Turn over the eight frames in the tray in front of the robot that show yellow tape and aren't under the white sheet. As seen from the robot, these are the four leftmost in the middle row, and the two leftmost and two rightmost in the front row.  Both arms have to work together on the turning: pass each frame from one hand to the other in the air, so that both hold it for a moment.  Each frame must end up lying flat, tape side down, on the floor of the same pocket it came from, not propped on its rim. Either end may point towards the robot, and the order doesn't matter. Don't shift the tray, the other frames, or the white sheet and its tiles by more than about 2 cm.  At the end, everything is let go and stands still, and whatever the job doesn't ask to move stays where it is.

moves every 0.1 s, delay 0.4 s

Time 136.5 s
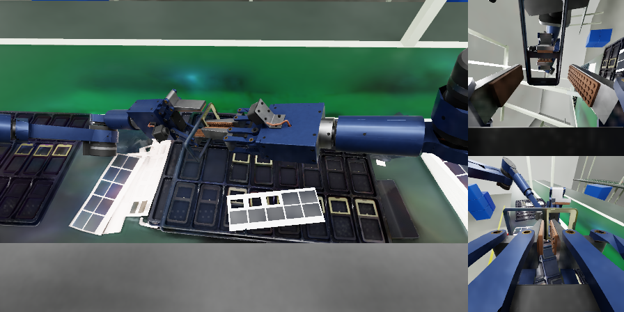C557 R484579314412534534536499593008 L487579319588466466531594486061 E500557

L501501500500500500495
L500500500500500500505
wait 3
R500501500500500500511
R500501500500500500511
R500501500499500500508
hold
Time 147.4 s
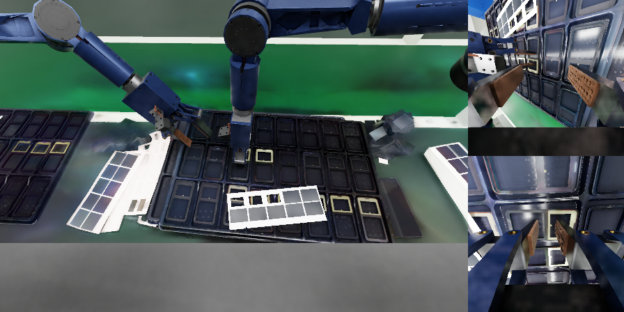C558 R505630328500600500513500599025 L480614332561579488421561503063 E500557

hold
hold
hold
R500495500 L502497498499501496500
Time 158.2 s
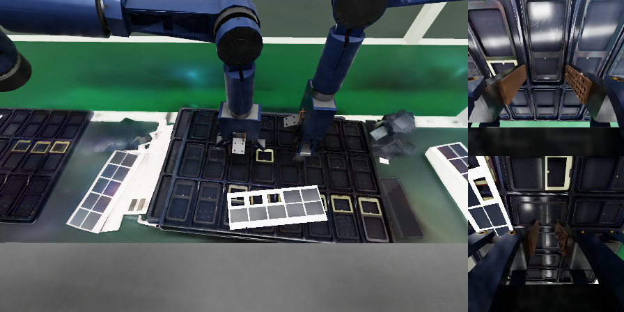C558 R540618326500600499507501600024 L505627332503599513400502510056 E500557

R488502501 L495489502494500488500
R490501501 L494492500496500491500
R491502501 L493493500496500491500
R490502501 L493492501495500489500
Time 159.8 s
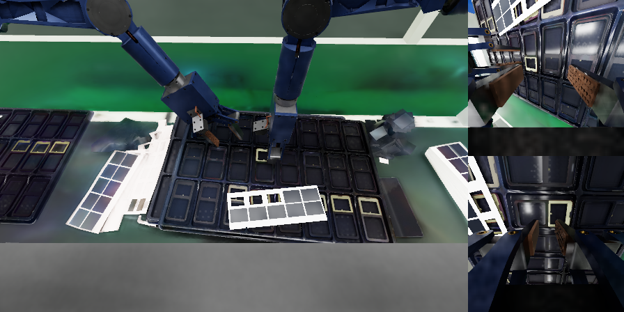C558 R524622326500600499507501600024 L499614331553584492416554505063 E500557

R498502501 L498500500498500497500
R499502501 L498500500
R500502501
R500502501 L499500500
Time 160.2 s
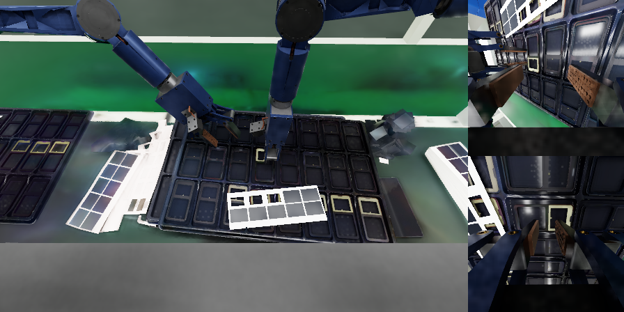C558 R523623326500600499507501600024 L497613331559580489420560504063 E500557

R500502500
R500502501
R501503501 L499500500
R501503501
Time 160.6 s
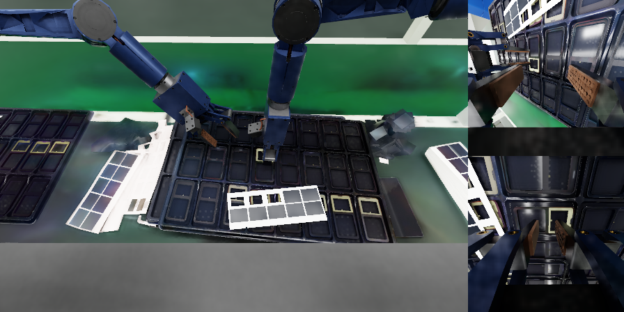C558 R522624326500600499507501600024 L497613331561579488421561503063 E500557

R500502501
R500502501 L499501500
R500502501
R500502501 L499500500
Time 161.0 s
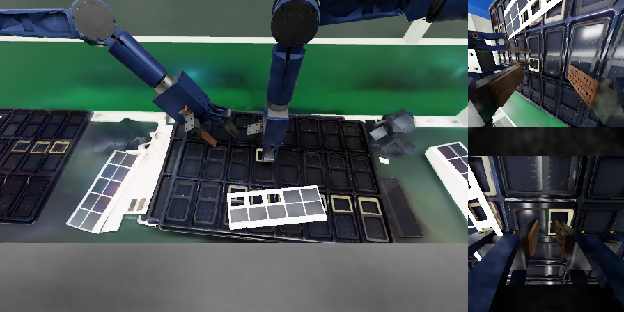C558 R522625326500600499507501600024 L497613331561579488421561503063 E500557

R501502501
R501502501 L499500500
hold
hold
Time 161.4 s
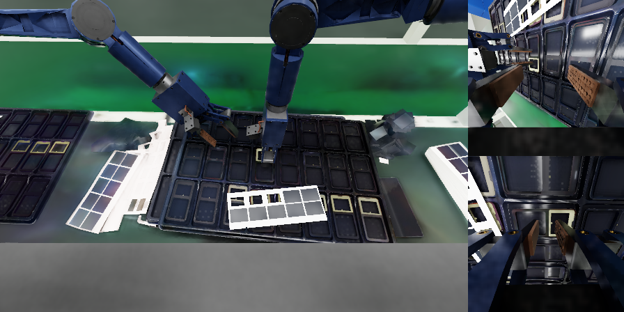C558 R521626326500600499507501600024 L496613331561579488421561503063 E500557

hold
hold
hold
hold
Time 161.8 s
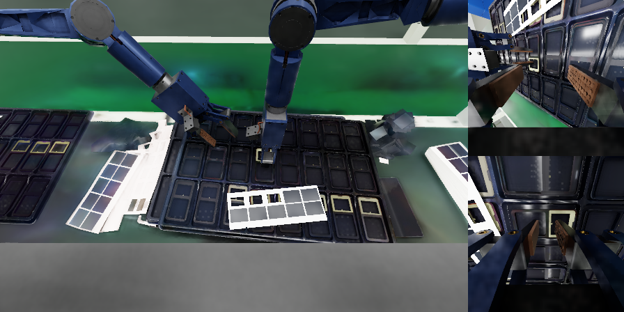C558 R521626326500600499507501600024 L496613331561578488421562503063 E500557

R501504500
R501507500501500500500
R501508500
R501507500
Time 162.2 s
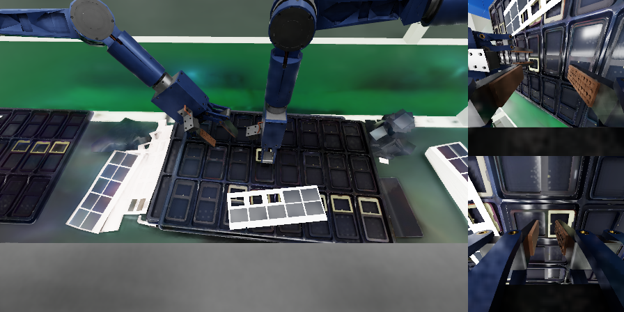C558 R521626326500600499507501600024 L496613331561578488421562503063 E500557

R500505500
R500503500
R500502500500500500483
R500501500500500500483
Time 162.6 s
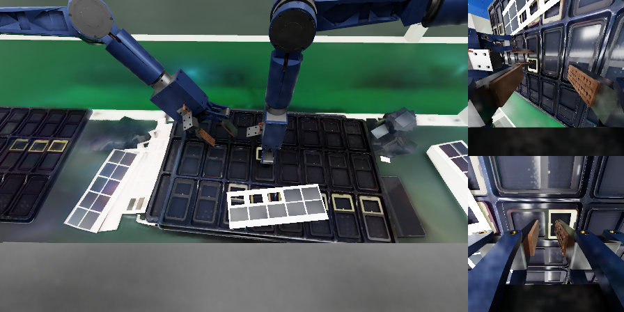C557 R518622327500600500509500600024 L492607332561578487421561504063 E500557

R500500500500500500490
hold
hold
hold
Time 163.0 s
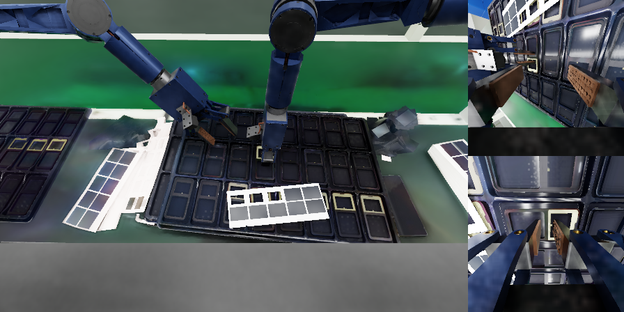C557 R519624328500600500510500600014 L494608333561578487421561504063 E500557

R500495500 L501497499499500496500
R500490500 L501494499498501492500
R498485499502501505500 L500491497498501490500
R496481498503502510500 L501489497498501488500
R496477497503503513500 L501487496497502485500
R495474496503503516500 L501486495496501484500
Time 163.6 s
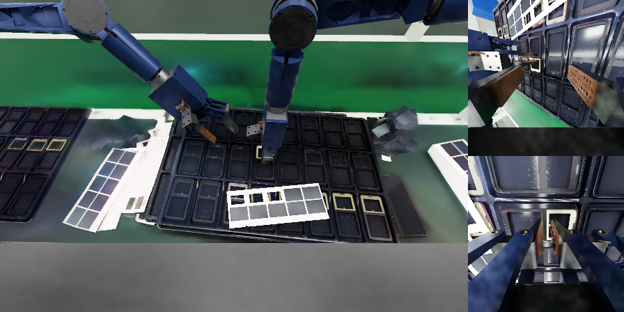C557 R519622328500600501510499600010 L494605333564576486424565505063 E500557

R494474496504503516500 L501485495496501484500
R494475495504504516500 L501486495497502484500
R493476493504504516500 L501485496495501483500
R492475495504504516500 L501485496495501483500
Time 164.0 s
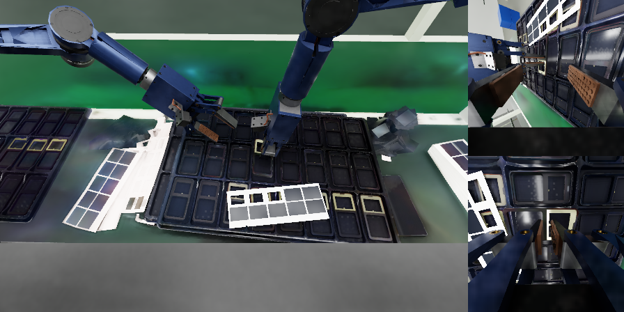C557 R517613326484599505513497599011 L495599331578560481440580505063 E500557

R493476492504503516500 L502485495496502484500
R492477491504503516500 L502486495497502484500
R492476492504503516500 L501486496497502484500
R491476493504503517500 L501486495496502484500
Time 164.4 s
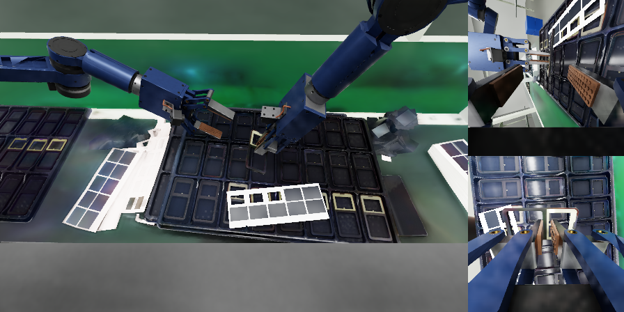C557 R513602323460591512519496598011 L496592329590537476462593502063 E500557

R491476493504503517500 L502485495496501484500
R492476493503503516500 L502485495496502484500
R493476493503503516500 L502486495497502483500
R493475494504503516500 L502486496497502483500
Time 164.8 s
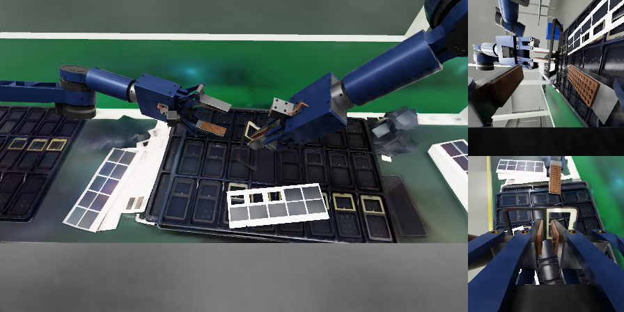C557 R508591319439577519525495597011 L496585327595512472487599498063 E500557

R496477495504503515500 L502487496496502485500
R496477497504503516500 L502488496497502487500
R498482498503503514500 L501490496498501490500
R499485498503502512500 L502492497498501492500
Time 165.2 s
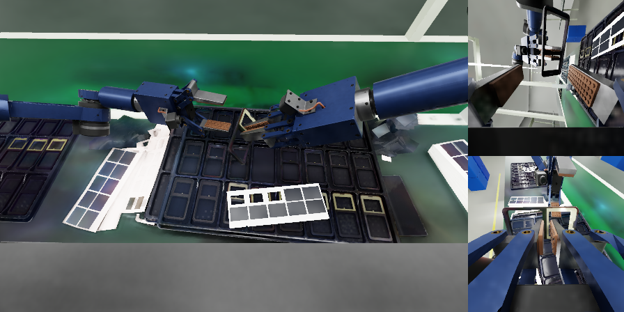C557 R504580316423558527530497595008 L497577325594486468513599494063 E500557

R500492500503501506500 L501496498499501496500
hold
hold
hold
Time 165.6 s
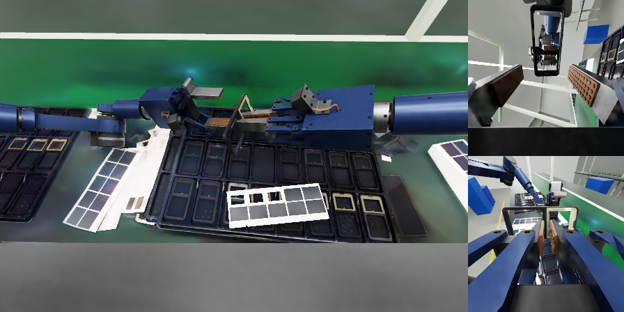C557 R502571315413537533535500593008 L497572323589467467531594489063 E500557

hold
L505499498
L510497495501500500500
L512496494
L512496494502500500500
L512496495
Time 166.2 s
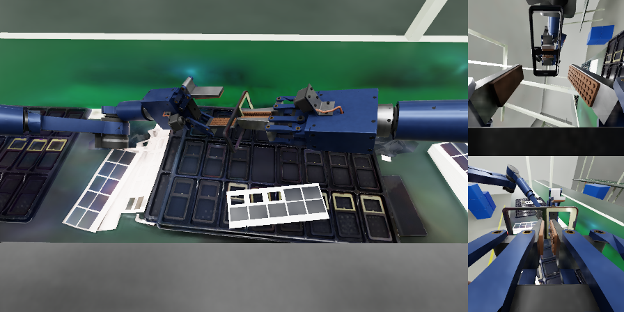C557 R502570315412534534536499593008 L498571323588465467533594488063 E500557

L510496495
L506498496
L504499498
L502499500500500500479
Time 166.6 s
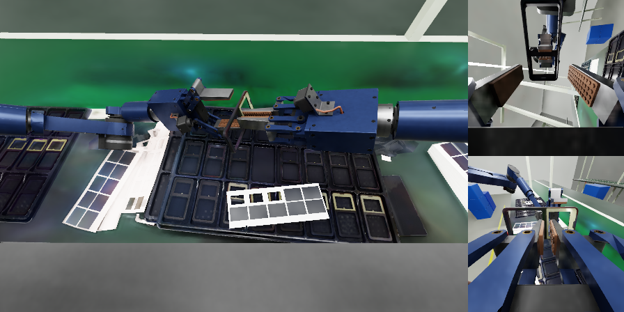C557 R502569315412534534536499593008 L503570321588466467532594490063 E500557

L500500500500500500479
L500501500500500500485
L500500500500500500495
L500500500500500500495
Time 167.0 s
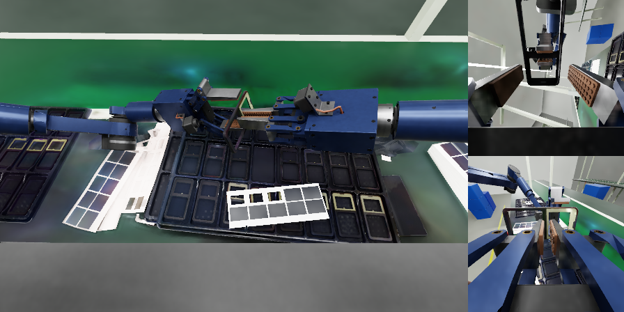C557 R502569315412534534536499593008 L505569319588466467533594490061 E500557

L500501500500500500495
L500501500500500500505
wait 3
R500501500500500500511
R500501500500500500511
R500501500500500500508
hold
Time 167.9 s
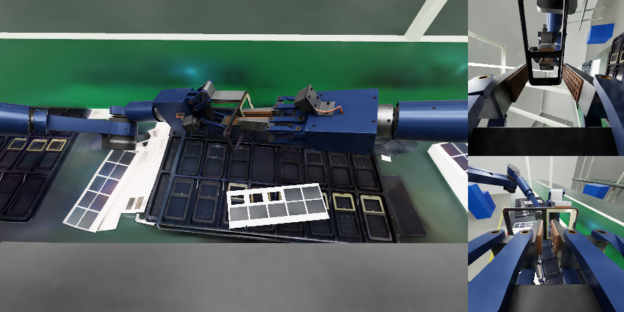C557 R503570315412534534536499593010 L505569320588466467533594490048 E500557

hold
hold
hold
R505499498499499496500 L496502501502499506500
